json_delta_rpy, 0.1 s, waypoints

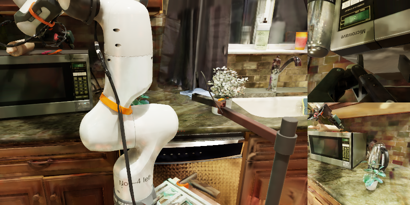R 644 -118 344, 40 -61 -68, 84 55 -1, 54. Camera -439 325 435, 70 -64 -32, -68 -73 0

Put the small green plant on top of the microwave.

{"arm": {"position": {"x": -69.7, "y": -19.9, "z": -15.0}, "rotation": {"roll": 0.1, "pitch": 0.1, "yaw": -13.7}, "grip": 0.72}}
